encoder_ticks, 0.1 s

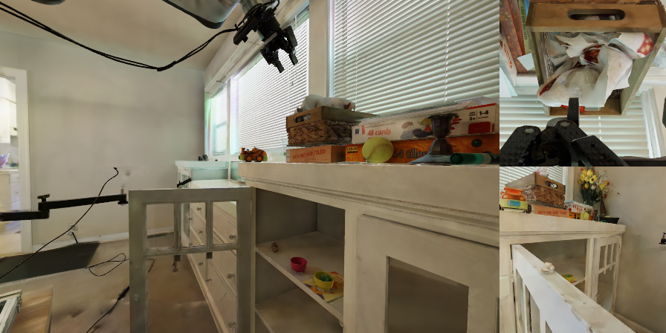R joints -3 9 6 -72 -11 121 15, 743 -10 717, 64 -11 -76, 17 99 0, 66. Camera 192 -462 394, 64 77 -3, 77 -64 0
2016,2153,2114,1233,1917,3423,2223,66

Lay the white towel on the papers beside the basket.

2015,2157,2113,1233,1917,3429,2222,66
